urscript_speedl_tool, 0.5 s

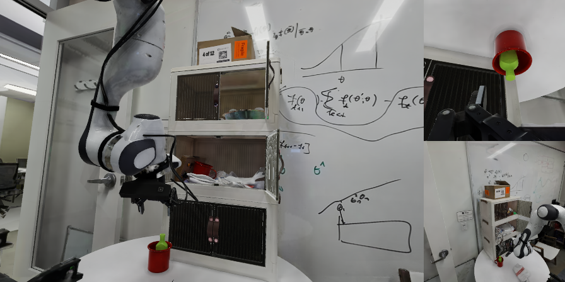R -179 193 719, 2 87 49, -100 0 4, 88. Camera 423, 0 -8 100, 100 -4 0

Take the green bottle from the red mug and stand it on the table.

speedl(in_tool([-0.005, 0.005, 0.049, -0.07, -0.12, -0.08]), a=5)
rq_move(0)
